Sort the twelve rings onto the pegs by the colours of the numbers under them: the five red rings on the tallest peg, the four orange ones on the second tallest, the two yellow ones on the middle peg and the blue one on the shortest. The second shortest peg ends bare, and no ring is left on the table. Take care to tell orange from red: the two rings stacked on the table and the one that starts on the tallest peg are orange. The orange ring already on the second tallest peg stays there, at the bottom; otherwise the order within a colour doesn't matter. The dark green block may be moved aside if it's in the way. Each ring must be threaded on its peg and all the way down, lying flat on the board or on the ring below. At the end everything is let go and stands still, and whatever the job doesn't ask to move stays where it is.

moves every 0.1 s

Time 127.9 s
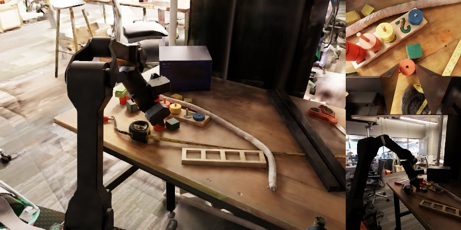C529 R491625459541589519543499410033

R500499500500500500494
R498499499500500500504
R496497499
R497490499
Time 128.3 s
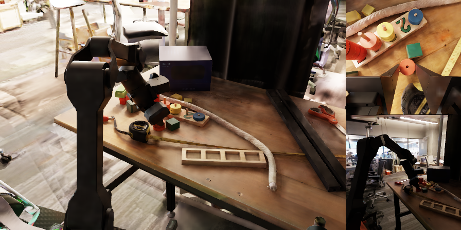C529 R490624459541589519544499410033

R498483499
R500479502500497500500
R501480504500493500500
R501484508500486500500
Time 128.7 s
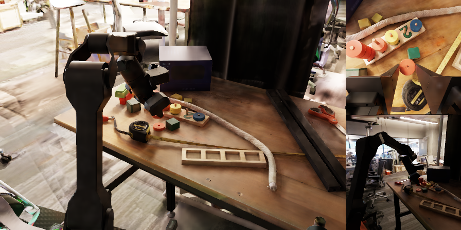C529 R490617460539590521549499413033

R502488510500482500500
R502492512500481500500
R502493512500481499500
R501494512500480499500
